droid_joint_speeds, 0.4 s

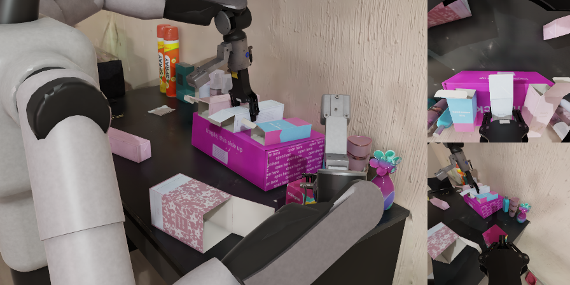R joints -9 35 22 -114 17 38 58, 441 -238 173, 65 64 -41, 70 -71 -1, 0. L joints -106 23 121 -59 9 -51 -55, 577 176 145, 20 1 -98, -6 100 0, 50. Camera -118 -704 559, 51 76 -41, 83 -56 0

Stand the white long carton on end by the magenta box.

[0.00, 0.00, 0.00, 0.00, 0.00, 0.00, 0.00, 1.00, -0.14, 0.13, -0.02, -0.14, -0.24, -0.03, -0.12, 0.45]
